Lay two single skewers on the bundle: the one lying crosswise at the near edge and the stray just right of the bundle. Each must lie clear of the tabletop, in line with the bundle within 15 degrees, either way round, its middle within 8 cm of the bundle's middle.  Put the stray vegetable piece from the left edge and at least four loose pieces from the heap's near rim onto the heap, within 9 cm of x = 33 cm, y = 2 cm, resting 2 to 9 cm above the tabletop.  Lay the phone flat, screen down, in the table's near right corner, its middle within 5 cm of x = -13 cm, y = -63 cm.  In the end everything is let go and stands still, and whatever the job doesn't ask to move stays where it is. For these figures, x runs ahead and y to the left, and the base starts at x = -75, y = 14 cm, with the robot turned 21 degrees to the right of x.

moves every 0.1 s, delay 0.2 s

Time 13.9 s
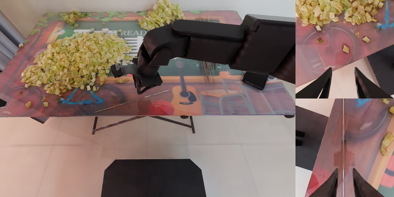C560 R490596314467594490467498595025e581539308 L382589301516593534591500459040e367536207

R497517492
R499505499
R499502500 L505509503
L508516506499499500500
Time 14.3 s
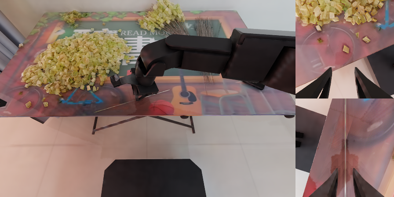C560 R488604312468594489468500595025e578544307 L382589301516593534591500459040e367536208

L508515503
R499505500 L504510504
R498507500 L502510506
R498508498 L501512504
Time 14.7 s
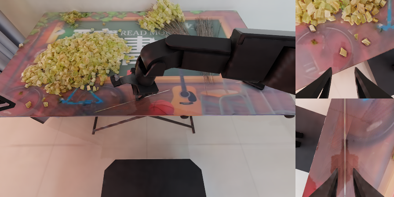C560 R488605312467594490468499595025e578544307 L384594302516593534592498460040e367536210

R499509496 L497510503
R499508496 L495509503
R500507497 L496509503
R499507497 L496509503
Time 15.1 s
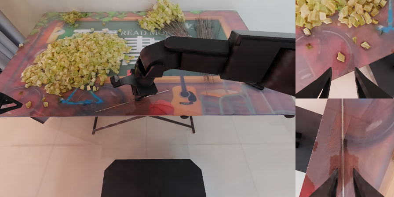C560 R487606313467594490468499595025e577545307 L386598304516593534591499459040e366537212

R499508497 L497509503
R499507497 L497508502
R500505497 L497506501
R500504497 L496505500
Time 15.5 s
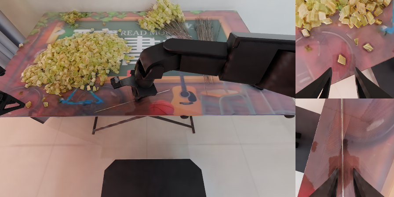C560 R487608313467594491468499595025e577546307 L386600305516593534591499459040e366537214

R500504497 L496504500
R500504497 L497504500
R500504497 L497504500
R500504497 L497504500
R500504497 L498503500
R500504498 L500503500
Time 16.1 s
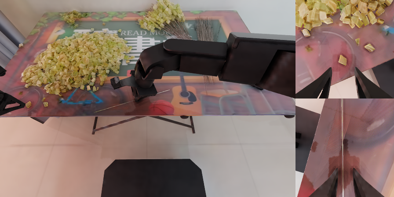C560 R487608313467594490468499595025e577546307 L385600305515593534591500459040e366537214

R500503497 L501502500
R500503497 L501502499
R500503497
R500503497
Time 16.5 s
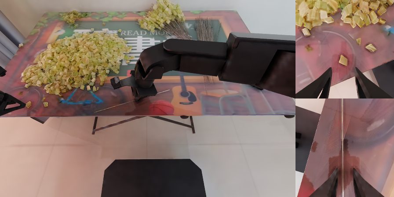C560 R487608313467594490468499595025e577546307 L385601305515593534592499460040e366538214

R500503497
R500503497499500500475
R500503497499500500475
R500503501500501499488
R502503500
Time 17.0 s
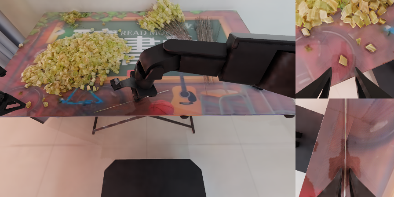C560 R487608312467594490467499594006e577546307 L385601305515593534592499460040e366538214

R501503500
R501503500
R501494500
R501484500
R499473508
R495464517
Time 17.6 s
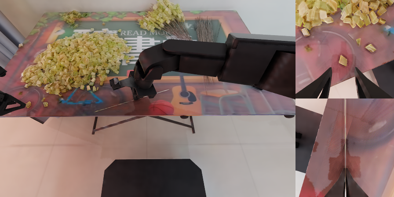C560 R486608312468594489468500595001e576546307 L385601305515593534592499460040e367538214

R494470517
R495482511
R498490504
R499491503
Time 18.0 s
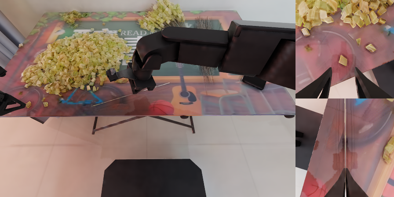C560 R486601315469595489468500595001e575541309 L385601305515593534592499460040e367538214

R499491503
R499490502
R499492502
R500494502
R500495502
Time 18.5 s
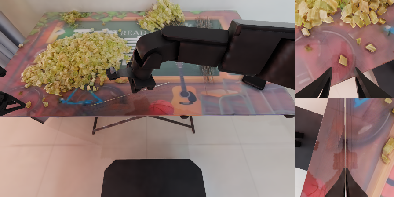C560 R486600315469594489468500595001e575541309 L385601305515593534592499460040e367538214

R500496501
hold
hold
hold
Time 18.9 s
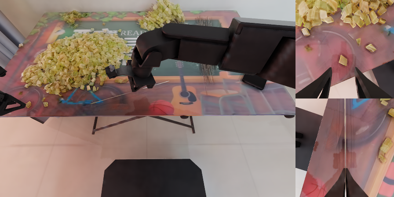C560 R485599316468594490468500595001e576540309 L385601305515593534592499460040e367538214

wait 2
R506498505500504500499
R511497510500508500499
R522495519500514500499
R529494524500517500499
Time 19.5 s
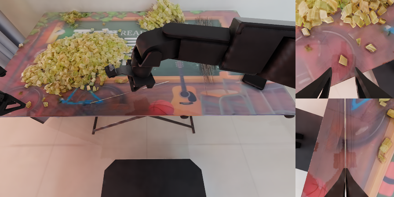C560 R486598316468594490471500596001e577540309 L385601305515593534592499460040e367538214

R532494524500518500499
R531495523500519500499
R518498513500510500499
R518500512499510500499
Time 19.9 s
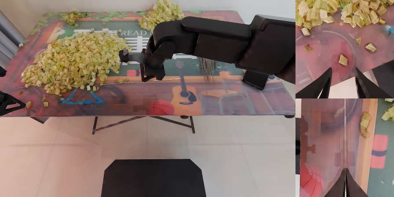C560 R496595326466594499495499600001e586539306 L385601305515593534592499460040e367538214

R523500518499516500499
R532501524500519500499
R535504524499519500499
R531507521498519500499
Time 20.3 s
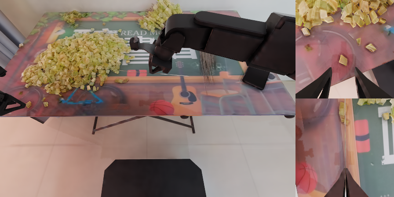C560 R503593334466594507515499599001e592538304 L385601305515593534592499460040e367538214

R530508521498519500499
R532508522499519499499
R534509525499520499499
R534509525499520499499
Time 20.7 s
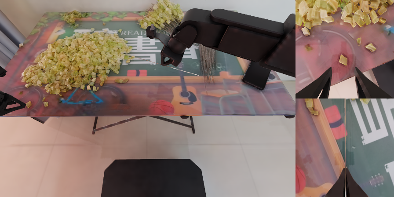C560 R514593343468593515540499592001e599539300 L385601305515593534592499460040e367538214

R534509525499520499499
R535509524499520499499
R535509524499520499499
R535510524499520500499
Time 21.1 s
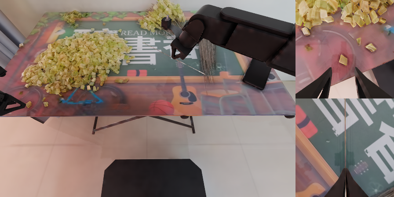C560 R525593353473593523563499578001e603539298 L385601305515593534592499460040e367538214

R535510525499520500499
R536510524498521499499
R536510524498521499499
R534509523498520500499
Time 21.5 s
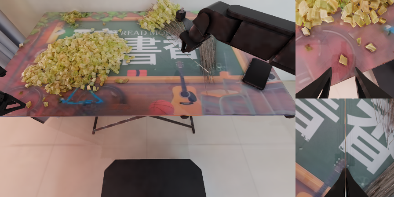C560 R537594363480593530582500558001e604540297 L385601305515593534592499460040e367538214

R533509524498520500499
R532509524499520499499 L501507505
R528508524499519500499e490508504 L503514510
R525507524499518500499e488508506 L502512508
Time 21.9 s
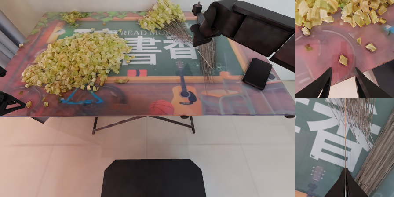C560 R551595373489594533595500532001e604540297 L385602305515593534592500460040e367539214

R527508524500519500499 L499506502
R519511513499512499499 L497501500
R517508513499510498499 L498501500
R517507514499511499499 L498501500
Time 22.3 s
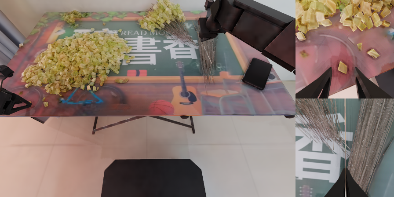C560 R561596382496594535600502508001e601541299 L387605307516593534591499460040e367541216

R517506515500511499499 L498501500
R513502512500508499499 L498501500
R507507507500505499499 L498503501
R503510504500503499499 L499505502
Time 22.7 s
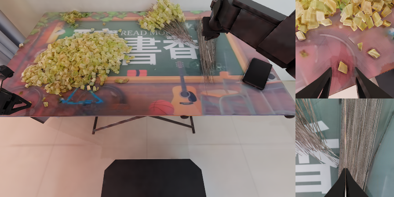C560 R567598386501594534600501495001e598541300 L386605307516593534592499460040e367541216

R501513502 L500506502
R502513502499502499499 L502507501
R502514501 L502506501
R501514500499502499499 L502505501
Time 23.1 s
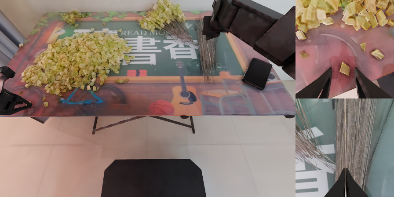C560 R568599388502594535600501491001e596541301 L386607308515593534592500460040e367542217

R502516499 L501505501
R501515498 L501505501
R501512497 L501505500
R500509498 L501504499
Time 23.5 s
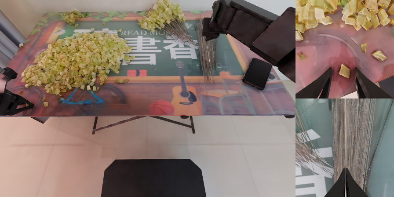C560 R569601389503594535599501489001e594542302 L386608308515593534592500460040e368543217

R499508498 L501505498
R499508498 L501505498
R499508498 L501504498
R499506498 L501505498
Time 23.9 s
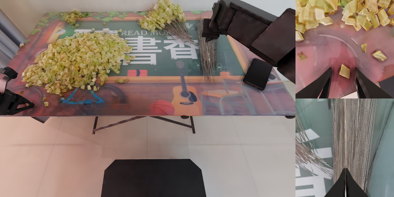C560 R569602389504594535599501489001e594542302 L386608309515593534591500459040e368544218

R500503499 L501504498
L501504498
L501504498
L501504499
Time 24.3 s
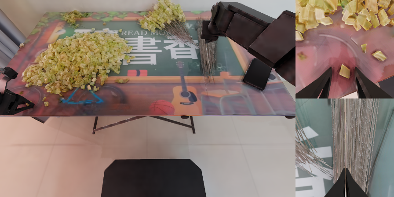C560 R569604389504594534599500489001e594543302 L386608309515593534591500459040e368544218

L501504499
L501504498
L500504498
L500502498
L501499499
R500501500500501500515 L500499499500500499469
R500501500500501500515 L501499500500500499469
R500500500500500501512 L500499499500500499483
L501499500500500499493
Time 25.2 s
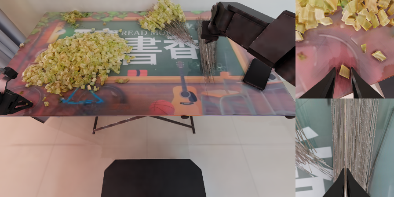C560 R569604389504594534599500488008e594543302 L386608309515593534591500459022e368544218

L500499499500500499493
L500499500500500499493
hold
R504490498 L501489500
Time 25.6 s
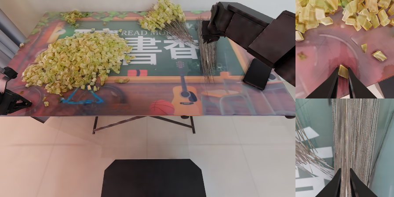C560 R569604389504594534599500488014e594543302 L386608309516593534591499460016e368544218

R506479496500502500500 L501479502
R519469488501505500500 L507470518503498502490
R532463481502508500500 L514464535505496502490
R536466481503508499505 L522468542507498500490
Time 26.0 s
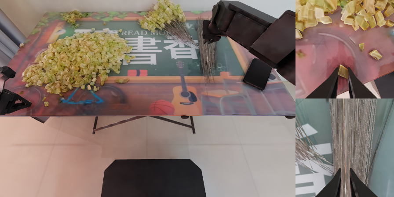C560 R570602386504595531599500485014e596543301 L386606308516593532593497463016e368544218

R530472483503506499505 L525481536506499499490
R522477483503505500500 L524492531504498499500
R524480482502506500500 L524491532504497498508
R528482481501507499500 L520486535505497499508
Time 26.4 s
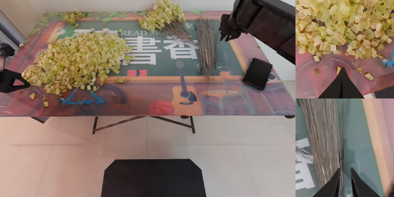C560 R583592378509594531596500472018e608539294 L391596322513591539595500469000e369549227

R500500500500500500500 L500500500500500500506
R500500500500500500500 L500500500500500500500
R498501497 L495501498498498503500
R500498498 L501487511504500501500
